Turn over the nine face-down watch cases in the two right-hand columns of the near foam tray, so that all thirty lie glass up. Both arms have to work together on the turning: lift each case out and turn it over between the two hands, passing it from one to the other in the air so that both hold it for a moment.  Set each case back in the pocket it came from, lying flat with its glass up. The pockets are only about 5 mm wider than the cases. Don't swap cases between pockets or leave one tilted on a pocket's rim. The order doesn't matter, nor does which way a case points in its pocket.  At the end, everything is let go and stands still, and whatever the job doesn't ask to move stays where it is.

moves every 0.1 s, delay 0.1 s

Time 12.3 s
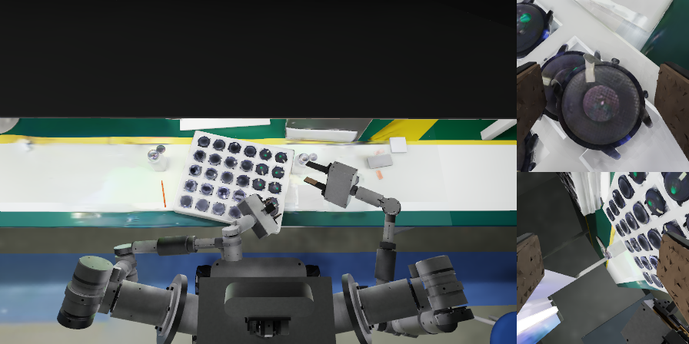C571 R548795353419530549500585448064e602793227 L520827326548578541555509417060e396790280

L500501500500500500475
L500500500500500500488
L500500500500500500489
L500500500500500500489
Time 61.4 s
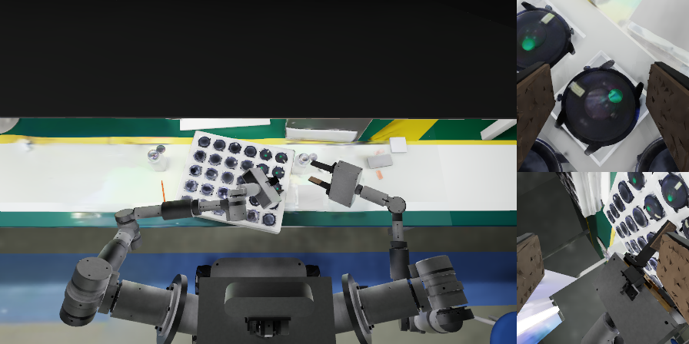C571 R552795353418530549500585447064e620793227 L524828348548582531554501416050e399777306

L500507500
L500505499
L500503500500499500500
L500502500
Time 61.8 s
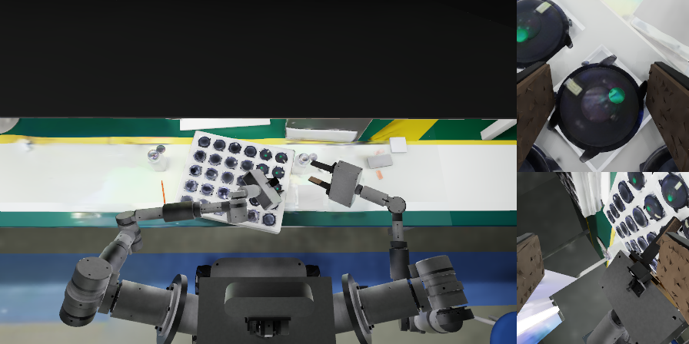C571 R552795353418530549500585447064e620793227 L524830349548582532556501417050e400778304

hold
hold
hold
hold
L500501500499500500485
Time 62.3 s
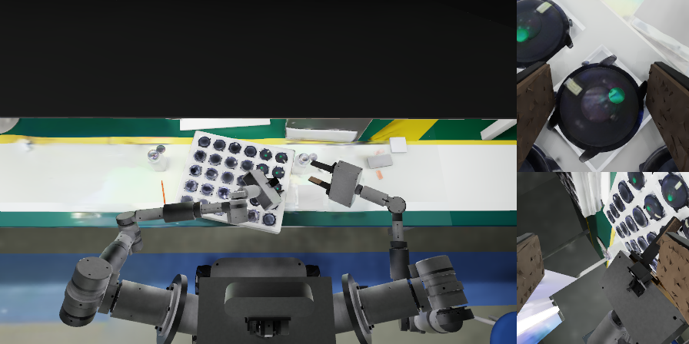C571 R552795353418530549500585447064e620793227 L524830349547582533556501417050e400779304

L500502500499500500485
L499501501500500500489
L499500502500500500489
L499496502499499500489
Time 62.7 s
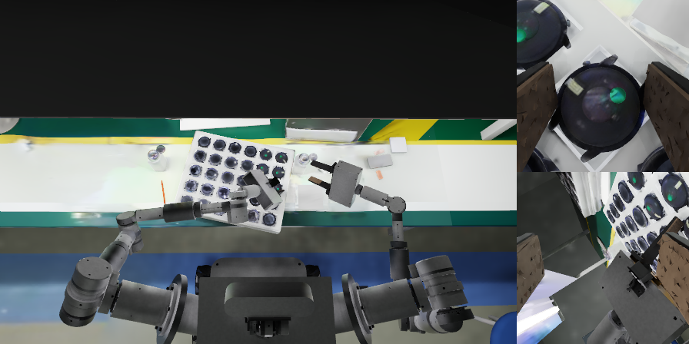C571 R552795353418530549500585447064e620793227 L525830348548582533556501417047e400779304

L500492501499498499490
R500501500 L499487501497494496490
L499484501494491494490
L498481502490486490490
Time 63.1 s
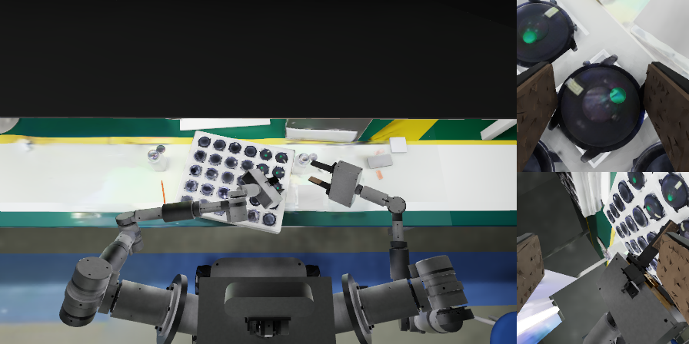C571 R552795353418530549500585447064e620793227 L524827349548581532561495421047e399779303

L498478503486481487490
R500501500 L497477503482477485490
L497476504480475483490
L496476504476473481490
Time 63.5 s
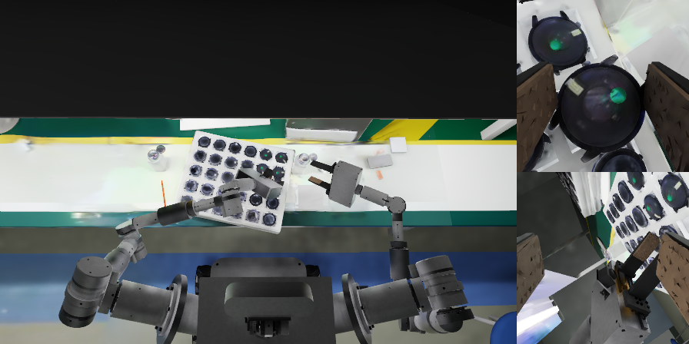C571 R552795353418530549500585447064e620793227 L523817351555578530577465447047e400784296

L496475503473471480490e517520463
R497501500 L495476503471469480490e523519461
R494501500 L498478499469470479490
R486500500 L498480501468471480490
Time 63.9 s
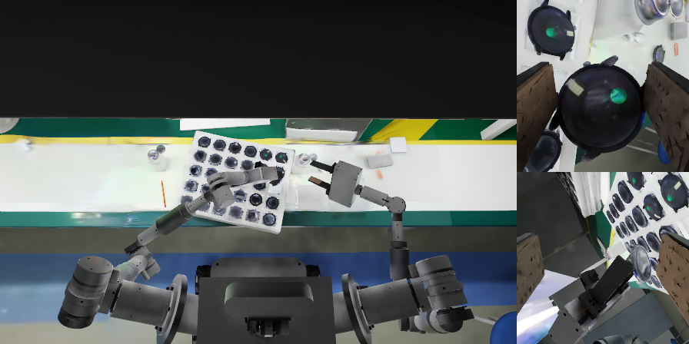C571 R552795353418530549500585447064e620793227 L521806352566571525572431506047e407791282

R480500500 L497482501466472480490
R475501500 L499484499467475482490
R472500500 L498487499468476484490
R471499500 L500490498472480486490e504502491
